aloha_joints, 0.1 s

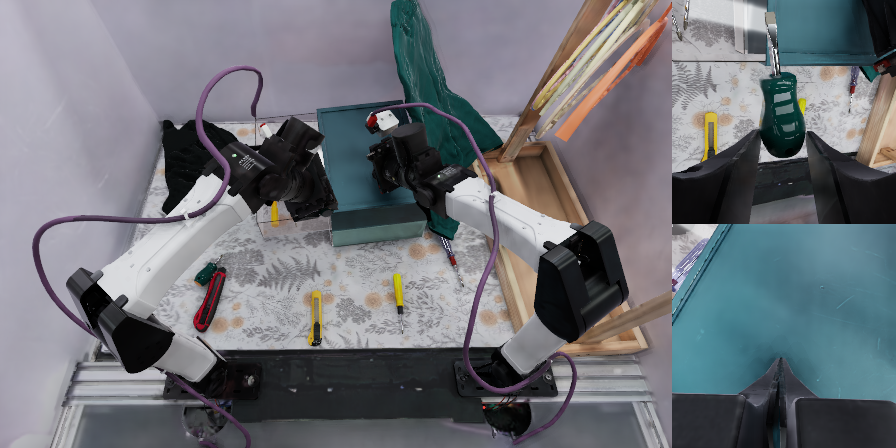R joints 32 95 73 -9 0 0, 412 -52 183, 73 44 -52, 53 -85 2, 0. L joints -40 88 94 -62 -6 -55, 276 60 251, 50 -27 -82, 19 -89 41, 35. Camera -129 21 853, 52 2 -85, -1 -100 -3
[-0.700, 1.537, 1.640, -1.079, -0.107, -0.964, 0.42, 0.553, 1.664, 1.269, -0.156, 0.006, -0.006, 0.00]

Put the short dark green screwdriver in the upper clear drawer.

[-0.574, 1.641, 1.740, -1.152, -0.013, -0.783, 0.00, 0.555, 1.684, 1.257, -0.226, -0.004, -0.001, 0.00]
